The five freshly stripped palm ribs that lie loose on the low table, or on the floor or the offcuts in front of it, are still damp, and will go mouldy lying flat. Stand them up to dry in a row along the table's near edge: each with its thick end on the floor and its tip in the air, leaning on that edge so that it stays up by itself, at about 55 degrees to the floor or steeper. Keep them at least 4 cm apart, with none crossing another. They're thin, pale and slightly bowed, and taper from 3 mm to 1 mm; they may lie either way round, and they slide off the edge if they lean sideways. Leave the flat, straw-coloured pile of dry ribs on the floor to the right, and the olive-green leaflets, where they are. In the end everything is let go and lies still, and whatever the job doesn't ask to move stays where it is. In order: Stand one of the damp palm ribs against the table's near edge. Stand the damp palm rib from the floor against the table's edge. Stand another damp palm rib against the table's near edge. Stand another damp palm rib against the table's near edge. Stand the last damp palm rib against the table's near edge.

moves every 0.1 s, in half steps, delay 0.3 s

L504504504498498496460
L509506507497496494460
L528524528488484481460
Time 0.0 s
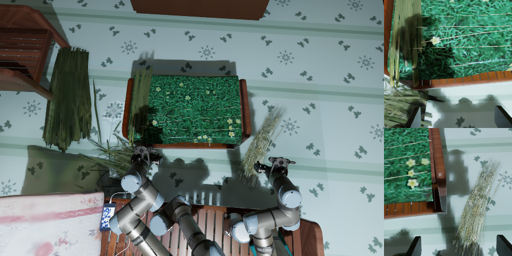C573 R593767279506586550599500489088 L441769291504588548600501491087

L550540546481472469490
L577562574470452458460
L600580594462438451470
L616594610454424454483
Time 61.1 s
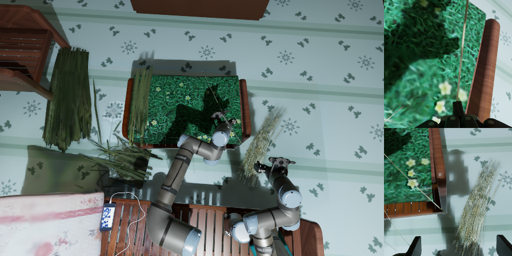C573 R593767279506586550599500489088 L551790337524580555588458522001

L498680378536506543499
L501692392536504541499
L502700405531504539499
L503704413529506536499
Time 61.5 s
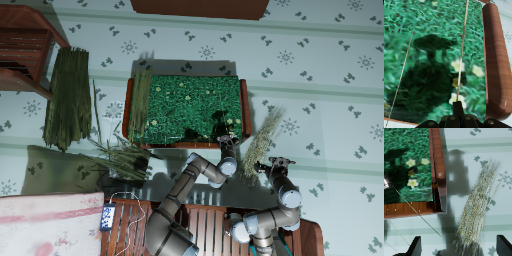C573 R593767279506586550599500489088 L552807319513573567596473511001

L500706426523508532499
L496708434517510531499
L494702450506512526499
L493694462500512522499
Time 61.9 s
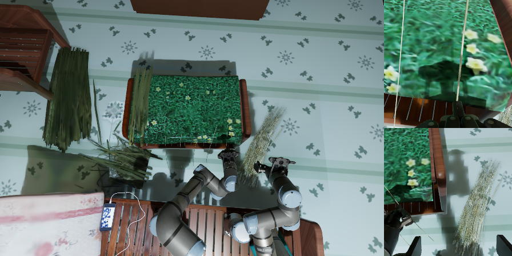C573 R593767279506586550599500489088 L553831308504564576599487506001

L494676476493512517499
L493660489491510513499
L496634498491508509499
L494612504493506507499
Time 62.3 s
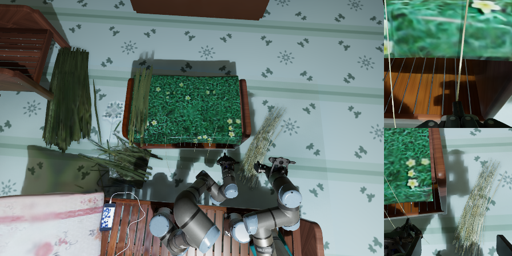C573 R593767279506586550599500489088 L553852303501562578600497502001

L497584506494504504499
L497562508
L499542506
L499528506
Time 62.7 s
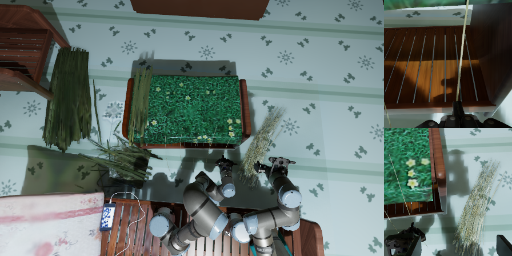C573 R593767279506586550599500489088 L552870303501565576600501498001

L498516504
L498510502
L500506500
L500506500
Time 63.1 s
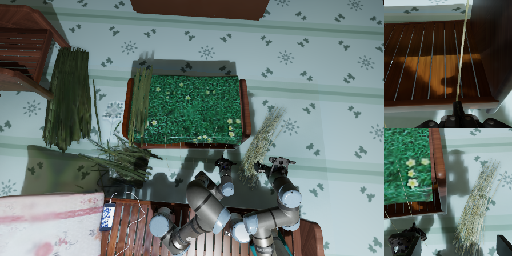C573 R593767279506586550599500489088 L552875303501566576600502497001

L500504500
hold
hold
hold
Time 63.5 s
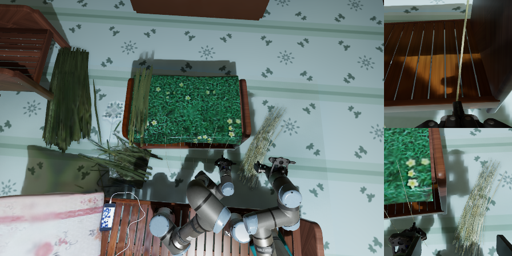C573 R593767279506586550599500489088 L552875303501566575600502497001

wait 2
L500500500500500500514
L500500500500500500508
L500500498500500500522
L500498498500500500522
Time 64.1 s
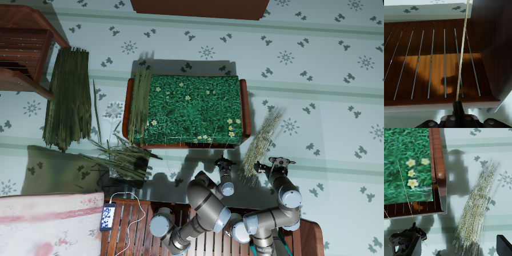C573 R593767279506586550599500489088 L552876303501566575600502497001

L500496498500500500522
L500494498500500500520
L499478492500500500514
L499462488500500500508
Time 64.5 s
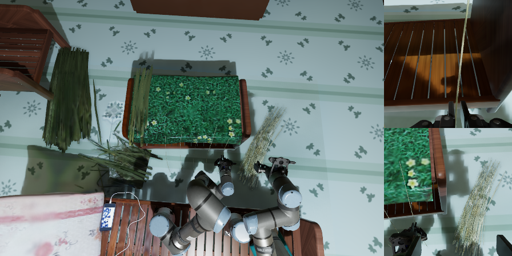C573 R593767279506586550599500489088 L552876303501566575600502497016

L494428478498500502500
L489402471496502504500
L462378473485506511500
L434362476475510518500
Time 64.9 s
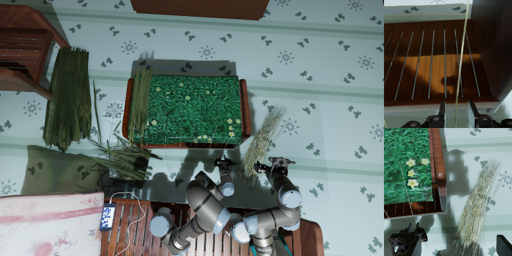C573 R593767279506586550599500489088 L552873303501566575600502497031

L400358481464514523540
L372358485458516526540
L354360486454516524540
L344362485454516520540
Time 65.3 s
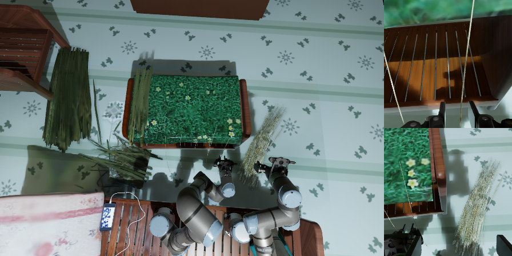C573 R593767279506586550599500489088 L547858300499571571600507494031

L336364486455516514540
L332364488457514508530
L331364490458512502517
L329364491462508497517
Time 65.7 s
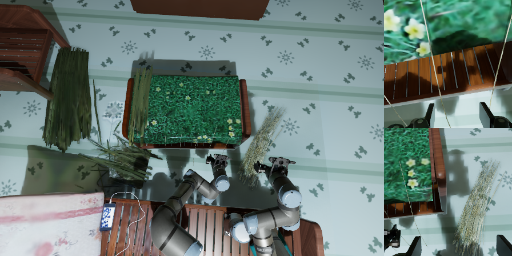C573 R593767279506586550599500489088 L530841299496583556598515485071

L326364489467506493511
L326364489473504488500
L326362487479500486500
L328362485485498485500
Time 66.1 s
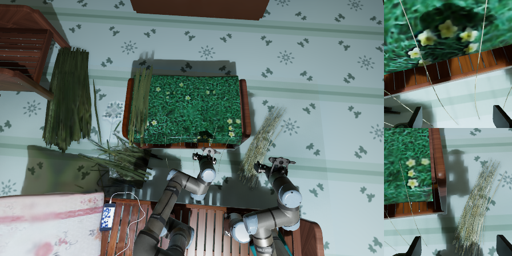C573 R593767279506586550599500489088 L512827299497590543597513479086

L328360483493494485500
L330360481499492484500
L330358479505490486500
L330358479509488485500
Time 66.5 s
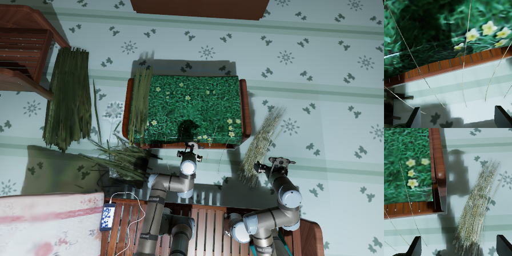C573 R593767279506586550599500489088 L488808298502594533597505477087

L333358476515486489500
L335360476519486492500
L349370477522486496500
L362382478522486500500
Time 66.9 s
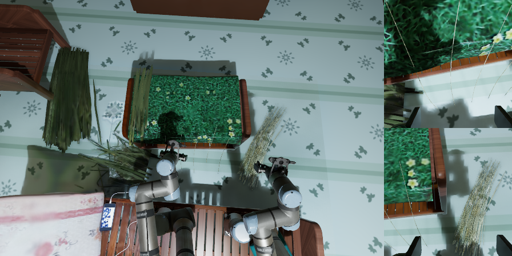C573 R593767279506586550599500489088 L467791296507594535598499482087

L388404482518488502500
L410422484516490503500
L439446489512492503500
L461464491508494501500
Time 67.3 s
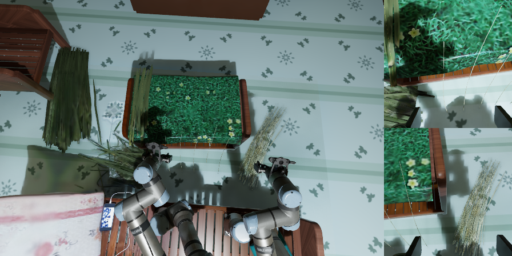C573 R593767279506586550599500489088 L449776293506590543599499488087

L478478496
L490488497
L494494499
L498496498
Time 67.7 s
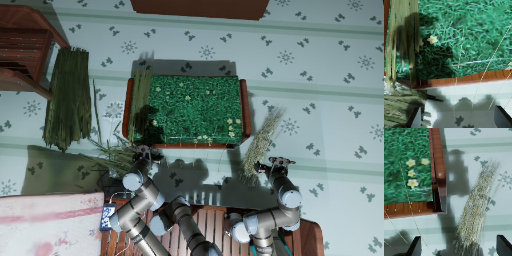C573 R593767279506586550599500489088 L442770292504588547600500491087

hold
hold
hold
hold
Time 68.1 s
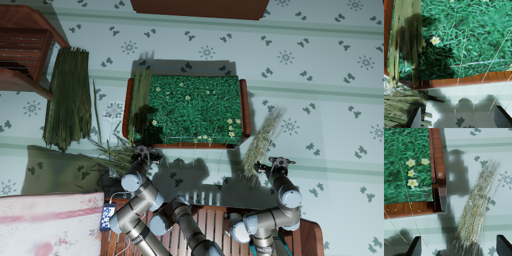C573 R593767279506586550599500489088 L441769292504588548600501491087

hold
hold
hold
hold
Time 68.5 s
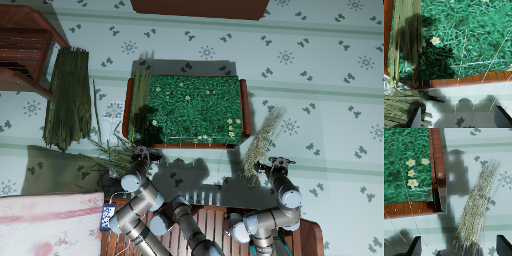C573 R593767279506586550599500489088 L441769291504588548600501491087

hold
hold
hold
hold
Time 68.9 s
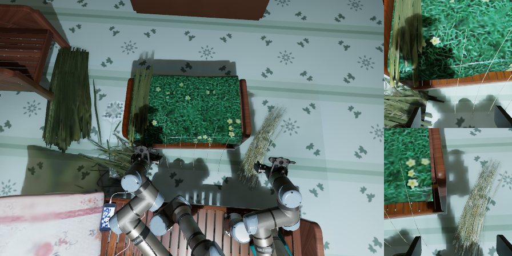C573 R593767279506586550599500489088 L441769291504588548600501491087

hold
hold
hold
hold
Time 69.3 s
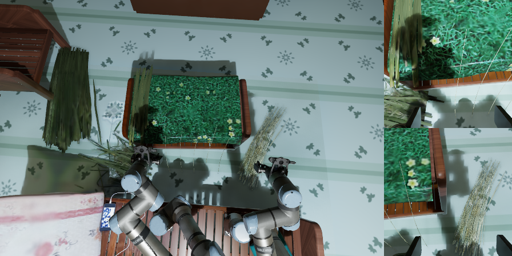C573 R593767279506586550599500489088 L441769291504588548600501491087

done
